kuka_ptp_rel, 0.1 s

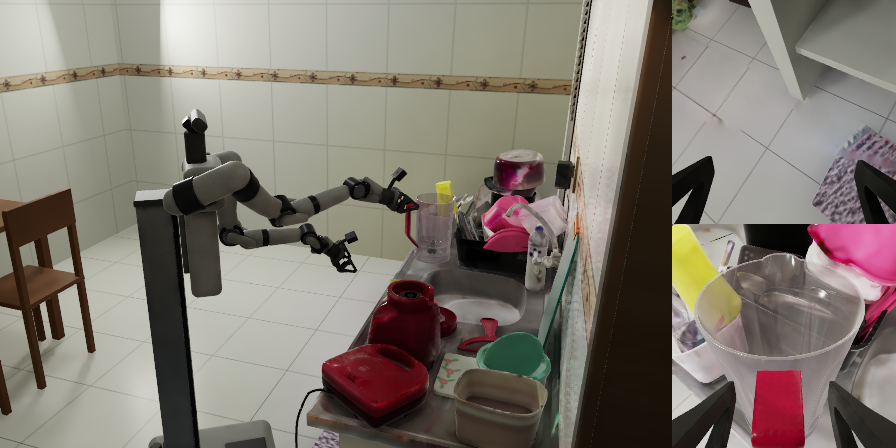R joints -22 -42 -1 -66 -24 31 15, 754 79 211, 94 4 -34, 4 -100 0, 58. L joints 7 11 2 -98 -6 40 -3, 592 286 -86, 75 15 -65, 0 -97 -23, 89. Torso joints 695. Base. Camera 11 -1764 857, 23 91 -34, 97 -25 0

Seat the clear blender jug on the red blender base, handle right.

R: PTP_REL {A1 0.00, A2 0.00, A3 0.00, A4 0.00, A5 0.22, A6 0.00, A7 0.14}
R: GRIP(55.4)
